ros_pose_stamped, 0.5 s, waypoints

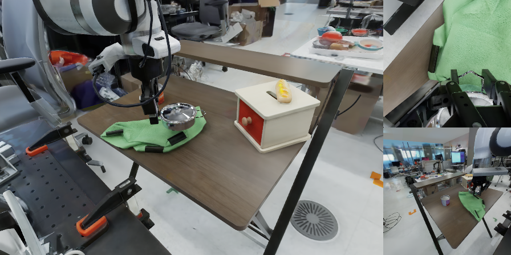R 534 69 76, -3 0 -100, 63 77 -2, 36. Camera 275 -385 393, 53 62 -58, 73 -68 -6
pose: {position: {x: 0.5342, y: 0.0686, z: 0.0756}, orientation: {x: -0.337, y: -0.941, z: 0.006, w: 0.013}}
gripper: {position: 0.0360}

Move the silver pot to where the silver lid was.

pose: {position: {x: 0.5510, y: -0.1006, z: 0.0667}, orientation: {x: -0.336, y: -0.942, z: 0.001, w: 0.001}}
gripper: {position: 0.0002}
